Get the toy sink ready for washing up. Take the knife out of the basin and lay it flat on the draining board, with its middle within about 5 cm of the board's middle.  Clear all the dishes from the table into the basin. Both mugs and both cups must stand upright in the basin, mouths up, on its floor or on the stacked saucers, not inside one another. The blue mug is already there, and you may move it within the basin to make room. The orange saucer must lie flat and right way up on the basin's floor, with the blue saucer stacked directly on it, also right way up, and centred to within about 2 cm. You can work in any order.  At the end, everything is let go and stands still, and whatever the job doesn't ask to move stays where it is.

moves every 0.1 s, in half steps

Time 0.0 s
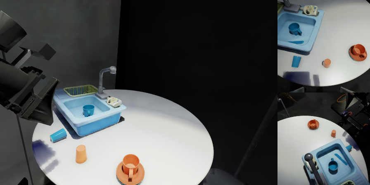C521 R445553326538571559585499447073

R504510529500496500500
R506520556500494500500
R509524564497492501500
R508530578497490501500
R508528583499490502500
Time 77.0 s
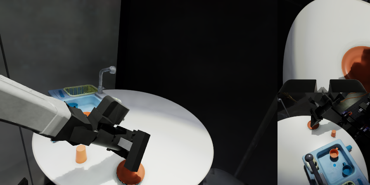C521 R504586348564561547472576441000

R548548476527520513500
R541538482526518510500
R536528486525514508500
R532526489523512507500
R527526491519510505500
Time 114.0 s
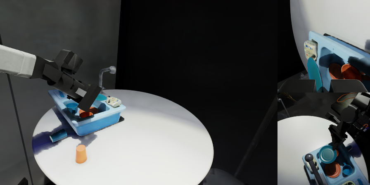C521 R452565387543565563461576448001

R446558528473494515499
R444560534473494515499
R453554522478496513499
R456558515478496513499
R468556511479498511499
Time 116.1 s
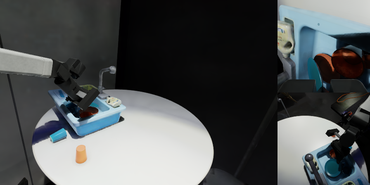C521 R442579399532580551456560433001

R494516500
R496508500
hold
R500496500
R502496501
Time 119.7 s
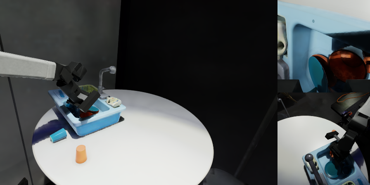C521 R442583400531582549456558431022

R494482487
R491468484502500501500
R491444484507502498500
R492420482512502496500
R490394481515502495500
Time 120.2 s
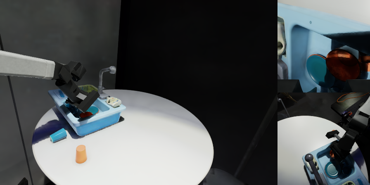C521 R441581398531582548456557431022

R489376483519500495500
R501388460514496503500
R510406437506492511500
R506436440500492511500
R519468424492490516500
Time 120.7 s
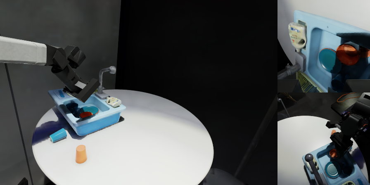C521 R443566393528580554455560434022

R518490415487486521500
R512498408484482524500
R515498401485482526510
R513496402487480527510
R507496406489480528506
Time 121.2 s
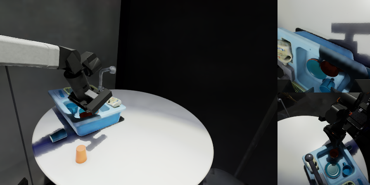C521 R451570378511588547450546426033

R504506407488480530518
R504514409490480531518
R505524412490480531510
R505538416489480532511
R502554417487480534513
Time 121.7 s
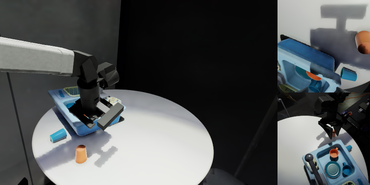C521 R457572362493590542449533421062

R502566419484480535508
R501562425487482534500
R500548435491484529500
R500530451498486523500
R499516463500488517500
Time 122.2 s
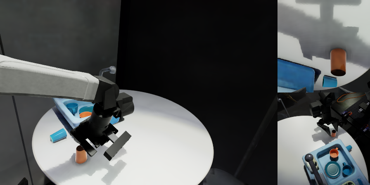C521 R459584350473591533449516416066

R498510471501490513500
R499506480503492510500
R498506482501494509500
R500506483502494507500
R502506484502496507500
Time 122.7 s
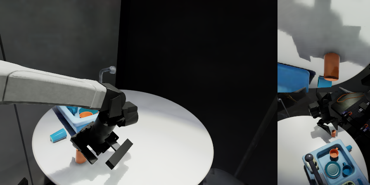C521 R460587345465588531451511414066

R502508484502496507500
R504508484500496506500
R506508485500496506500
R502504490
R501500492
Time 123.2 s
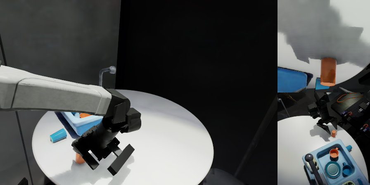C521 R461589343462588530452509413066

R500498496
R499496497
hold
hold
hold
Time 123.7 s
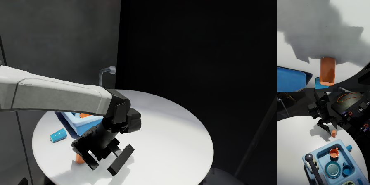C521 R460589343462587530452509413066

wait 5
R498504499
R498510499499500502500
R495524496496500505500
R494536493493500508500
R492540493492500510500
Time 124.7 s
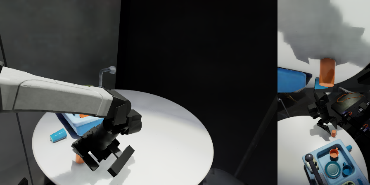C521 R460590343460587530452508413066

R492542493492500510500
R492536493493500508500
R494530493495500507500
R493530495495500507500
R493530495495500507500
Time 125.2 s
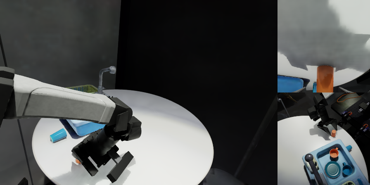C521 R460594342457586528452504412066

R494532493493500506500
R494530493493500506500
R493524495496500505500
R495518496
R495514496
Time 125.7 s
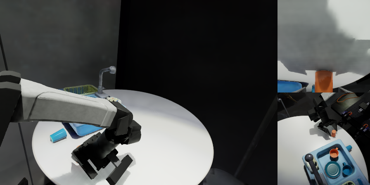C521 R459597342456586526452502412066

R495514496
R495514496
R495514496
R497512497
R499510497
R500506500
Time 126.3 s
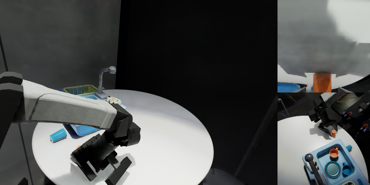C521 R459598341455585525452501412066

hold
hold
hold
hold
R500500500500500500460
R500500500500500500460
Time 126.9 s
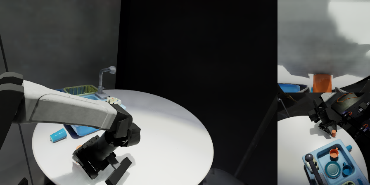C521 R459599341455585525452501412043

R502488501501500496460
R504476501503500493466
R504464500507494481467
R505452498512490470467
R506442496514482458490
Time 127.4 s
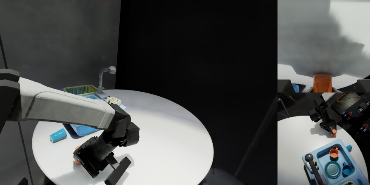C521 R458598341456586526453502412034

R512436498519478447490
R514436501521476442490
R512444503520474439490
R511452504517474440490
R513458505515474439490
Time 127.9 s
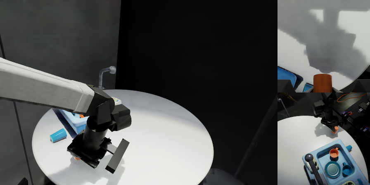C521 R458592338476592529467521408034

R516462504516474438490
R517462505516474438490
R519462505516474438490
R520460508515476435490
R519462507515476435490
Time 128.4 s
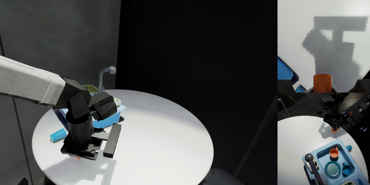C521 R458591336499594533490533406034

R519464507514476437490
R520466508514476437490
R522468509514476437490
R520470508514476437490
R520468510515476435490
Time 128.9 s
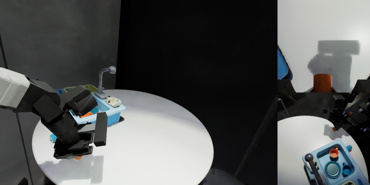C521 R457592334523589540519536409034

R520468510515476435490
R522468511515476435490
R521470513515476435490
R522470511514476437490
R520472510514474437490
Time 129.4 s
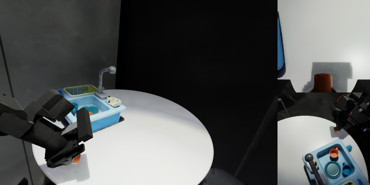C521 R457595331541578548544529415034

R520472510514474437490
R518474509514474437490
R515474510512474436490
R513476510514474437490
R513476510514472437490
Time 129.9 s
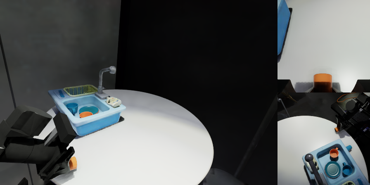C521 R456600329551565556563516424034

R512480507512478449490
R509488504505482459490
R509490506502490473490
R508494507500494483490
R504494506500498489490
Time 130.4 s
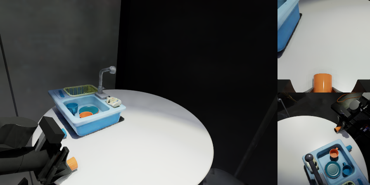C521 R457601329556552564574504433034

R503492503500500494490
R499492502
R499492502
R499492502501500496527
R499492502501500496527
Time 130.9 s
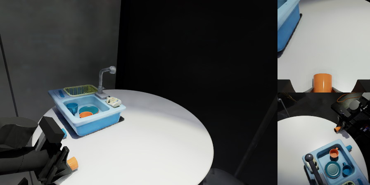C521 R457601329557551564574502433043

R499492502501500496526
R501492503501500498507
R501492503
R503492503
R501492503
R501492503
R501492503500500500500
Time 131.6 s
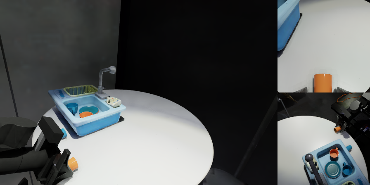C521 R457601329557551564574502433061

R501492503497500503500
R503492503487500510500
R502492505480500518500
R503492503473500524500
R497500497469500529500
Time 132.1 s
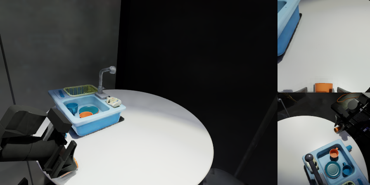C521 R459597331555556562574501433061

R491516486462500537500
R485528479456500541500
R482540476452500546500
R480548469448502550500
R477550465445502552500
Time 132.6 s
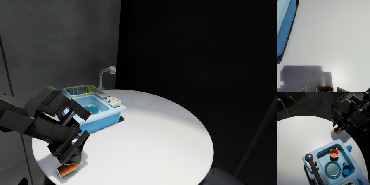C521 R460594334545574550575500433061

R475544464447502552500
R473538464448502550500
R473534464448502550500
R473532464448504550500
R473530464448504550500
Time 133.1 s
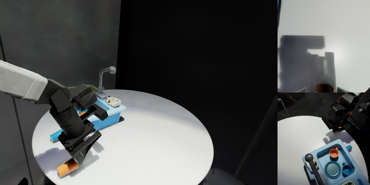C521 R461597335523594525575499434061

R472528461448504550500
R473524459449504549500
R473524459451504547500
R472522461454504546500
R472522461458504541500
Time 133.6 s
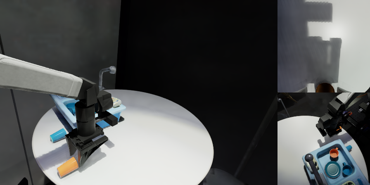C521 R460599334504600502575499434061

R473522464461504538500
R475518464469504531495
R479514470477504525495
R483512472484504519500
R488510480488504515500
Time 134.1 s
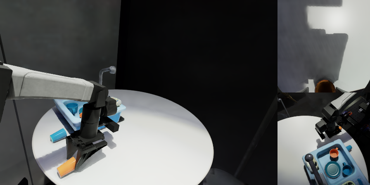C521 R458601331491599487575498434055

R494512487491504512500
R497516490494504510500
R497518490494504509500
R497518490494502509500
R498510495
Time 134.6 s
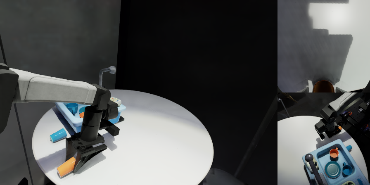C521 R457602329487598484574499433055

hold
R500498504
R500496504
hold
hold
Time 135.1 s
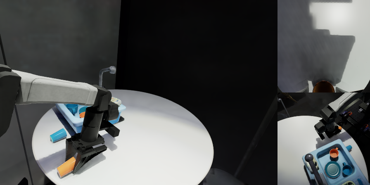C521 R457602330486598484574500433055

hold
R503498499501502498500
R503496497501504498500
R503496497501504498460
R503496497501504498460
R503496497501504498460
R503496497501504498463
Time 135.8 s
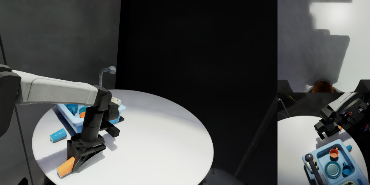C521 R457602329486598484574500432037

R501496498501504498463
R501496498501502498463
R502490501503502497490
R503484503
R506466507509500493490
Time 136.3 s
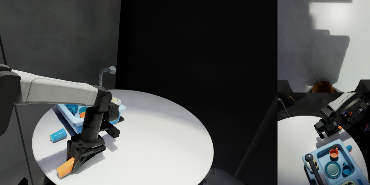C521 R457602329485598484573500431037

R508448512513500490490
R511426517520500482490
R512410524524500477490
R510400536530502469490
R510398547532502463490
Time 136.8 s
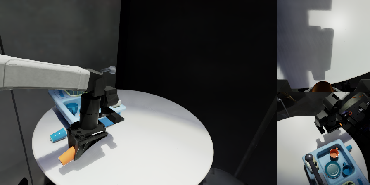C521 R459591331494600495572501431037

R508402557531502460490
R506406571531502459490
R508414585533504459490
R512412595537508456490
R518414597537510456490
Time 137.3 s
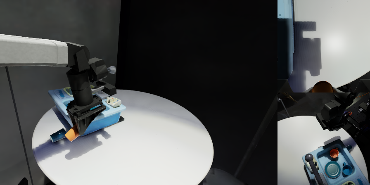C521 R460575345519597515570497429037

R520416598536510458490
R516428584531510465490
R516440584530510467490
R516452586528512468490
R513460582525510469490
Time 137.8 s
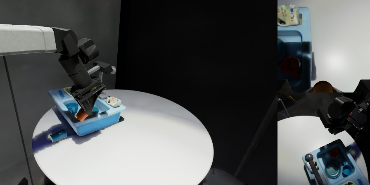C521 R462564360538587530566497425037

R515470594528512468490
R514488600527514470490
R516502590521514474490
R517512595524514473490
R518516597524516471490
